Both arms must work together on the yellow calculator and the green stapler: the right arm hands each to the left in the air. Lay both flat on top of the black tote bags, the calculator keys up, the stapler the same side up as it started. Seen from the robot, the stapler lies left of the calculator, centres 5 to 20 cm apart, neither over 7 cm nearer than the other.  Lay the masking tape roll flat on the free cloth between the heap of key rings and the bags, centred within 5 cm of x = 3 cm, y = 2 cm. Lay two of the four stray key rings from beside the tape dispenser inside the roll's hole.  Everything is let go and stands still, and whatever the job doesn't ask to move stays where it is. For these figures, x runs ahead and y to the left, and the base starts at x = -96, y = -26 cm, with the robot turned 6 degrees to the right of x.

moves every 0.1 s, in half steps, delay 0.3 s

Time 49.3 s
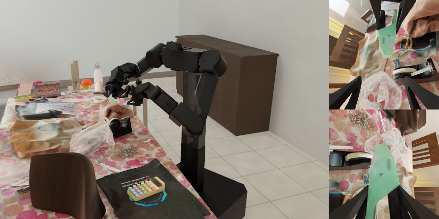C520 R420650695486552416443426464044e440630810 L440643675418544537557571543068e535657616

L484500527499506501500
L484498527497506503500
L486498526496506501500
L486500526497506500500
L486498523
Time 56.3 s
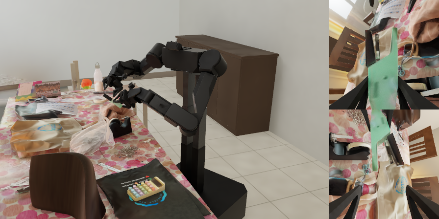C520 R415645709479551417436428472068e452627819 L431650675416540537554568550042e532657618

R465530563501532480491 L540510448512488495490
R464530565501534483494 L540510448513490494490
R465532566501534483491 L541508450512490492490
R468532566500534482494 L540508445510488493490
R467532568501534480491 L539506451512490495490
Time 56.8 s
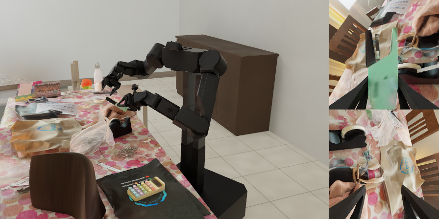C520 R408648721467555423424436487054e462628822 L439651662415540534552558562042e544658614

R468532569501532480494 L541510453513492494490
R468532569501532483491 L541508450510490493490
R468532572501534483495 L541508447510488493490
R472532571501534480492 L541508450512490495490
R471532572501534480494 L539510451510490493490
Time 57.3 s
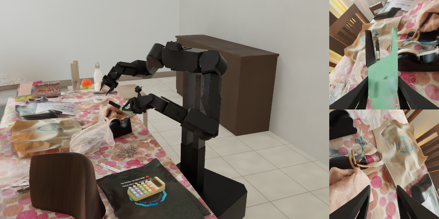C520 R400652733457559432416446506039e469628824 L446651649414541531549549572042e556658611

R471532572501532483491 L540510448512490492490
R472534574502534482494 L540510448510490493490
R473534572501534480491 L538514444510488493490
R475532571501532483494 L537516445512488492490
R476534575501532483492 L536518444510486491490
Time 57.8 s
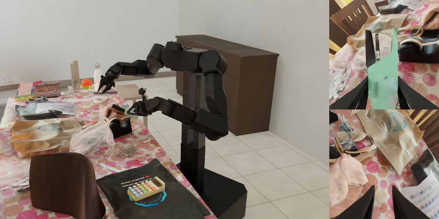C520 R393655746450565443414457527025e472627826 L454651637413541528544538581042e567656608

R479536575500530482495 L536520441509486492490
R482538578502530482494 L536522441509486492490
R480538580502532482500 L536524438509486489490
R484536578501530483500 L534522440508486490490
R486536577499528484500 L533522438506484492490
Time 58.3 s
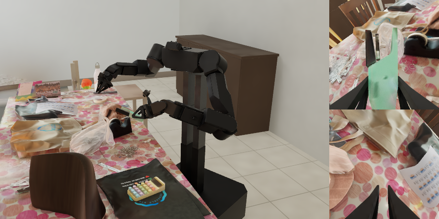C520 R387659758447571454417467546012e474626826 L461652626412542524538529588042e576653607

R490538579499528484500 L533524438509484492490
R491540580501528483500 L533524441509484492490
R496542582501526483500 L532524437506484492490e532496506
R496542582499524484500 L532526439506484492490
R497542583499524484490 L530526438506482492490
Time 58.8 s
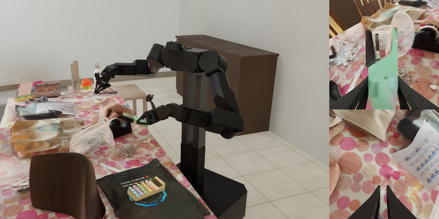C520 R382664770447576464424476561010e474625827 L467654613412544517528521594042e584650607

R500542584499524484490 L532528439505482490490
R501544588499524484500 L535528431506480492490
R502546595501526483500 L537528427508480490490
R503548599501526483500 L540532421508478490490
R506536573501518489500 L530524444503484492490
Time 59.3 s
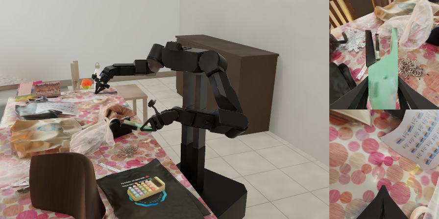C520 R379670784449581470432484572000e475624827 L471657599412547507516516598042e589649607

R506536573499518487500 L528524448503486492490
R506538578498520486500 L532526439506484492490
R503544596502524485500 L538524423508478490490
R505530571503516489500 L534522440503482492490
R502528565501514489500 L531518445503486495490
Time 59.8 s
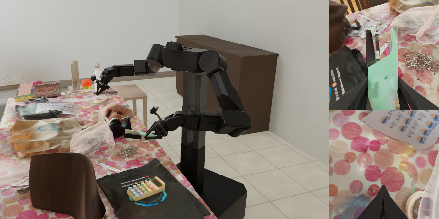C520 R378677799453585475442492581000e475624827 L476661586414551498503510599042e591648607

R500532572499516487500 L532522437505482493490
R499540592502522485500 L538522423506478492490
R503532567502516487500 L532514439503484492490
R505530557501514489500 L527506446502486493490
R506528554501514489500 L524506443502486496490
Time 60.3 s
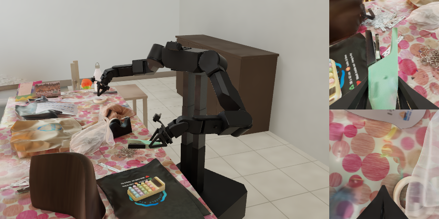C520 R377683814457588480452497588000e472622827 L482667571418556487488505599042e593646606

R505522547503512492500 L531510429503482495490
R506514524502506496500 L538516417505478493490
R505508512 L540516416506478492490
R505508512 L530508441503484495490
R505508512 L529508442502486496490
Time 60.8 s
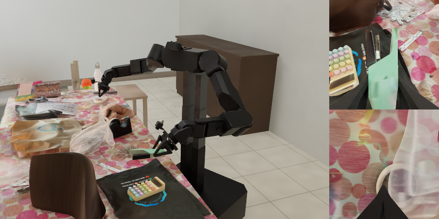C520 R377687822461590483459499591000e469621827 L487670558422560479476503597042e592645605

R505506512 L532516434502484496490
R504504507 L534516421503480495490
R503504506 L528516445503486495490
R503502503 L523520450502488496490
L524526440500488497490
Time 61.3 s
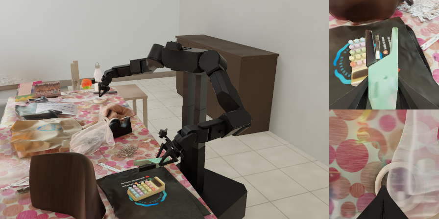C520 R377688823461591484459499591000e469621827 L492673543428563471463500593042e590643603

L524526428501486499490
L517526453503490497490
L514532458503490497490
L514538453501492499490
L515534441503488500490
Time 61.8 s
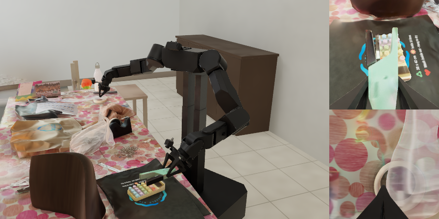C520 R378688823461591484460499591000e469621827 L499677528433564463452500587042e586640600

L518528454503490497490
L514532468503494497490
L509534474501494499490
L502530482504494499490
L502532490
